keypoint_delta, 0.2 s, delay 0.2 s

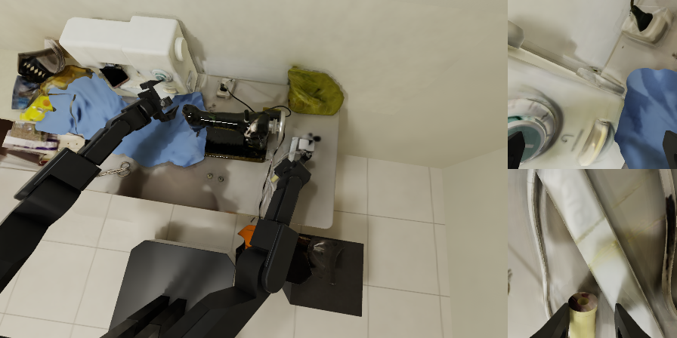R 113 877 225, -19 96 23, 69 29 -66, 32. L -319 746 497, 44 42 79, 37 72 -59, 100. Camera 891, 0 96 27, 100 0 0

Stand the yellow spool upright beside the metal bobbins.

R491505505495499501502502496 L500500500502503497498497503
